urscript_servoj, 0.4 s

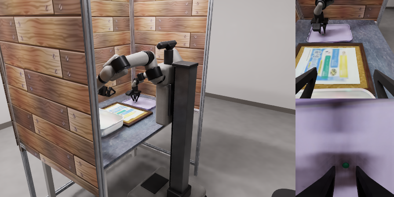R joints -48 46 -60 -94 -17 33 -68, 518 -205 31, 0 0 -100, 100 6 0, 29. L joints -64 91 -84 -102 64 -36 -76, 353 225 262, 0 -95 -33, -100 0 0, 80. Torso joints 579. Base. Camera -768 1194 739, 59 -73 -34, -78 -63 0
servoj([-0.8292, 0.7957, -1.0545, -1.6400, -0.2956, 0.5711, -1.1852]) # right
rq_move(173) # right
servoj([-1.1189, 1.5960, -1.4721, -1.7763, 1.1094, -0.6261, -1.3241]) # left
rq_move(28) # left
set_torso([0.579])
set_base([0.000, 0.000, 0.0000])

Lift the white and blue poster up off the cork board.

servoj([-0.9080, 0.7566, -1.0612, -1.6893, -0.2770, 0.6599, -1.2522]) # right
rq_move(171) # right
rq_move(31) # left
set_base([0.000, 0.000, -0.0013])
